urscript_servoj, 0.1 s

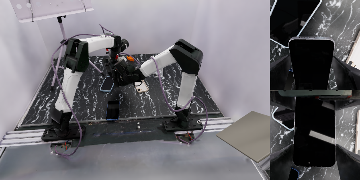R joints 59 92 50 5 31 24, 280 7 98, 79 30 -53, 34 -94 -3, 71. L joints -39 126 114 -70 -15 -58, 355 34 97, 26 11 -96, 34 -94 -1, 71. Camera -503 -10 719, 75 -6 -66, -9 -100 0
servoj([1.0302, 1.6127, 0.8685, 0.0826, 0.5449, 0.4197]) # right
rq_move(41) # right
servoj([-0.6811, 2.1981, 1.9917, -1.2134, -0.2555, -1.0099]) # left
rq_move(41) # left

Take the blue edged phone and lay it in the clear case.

servoj([1.0328, 1.6180, 0.8584, 0.0980, 0.5465, 0.4216]) # right
rq_move(91) # right
servoj([-0.6729, 2.2140, 2.0438, -1.2500, -0.2543, -1.0016]) # left
rq_move(0) # left
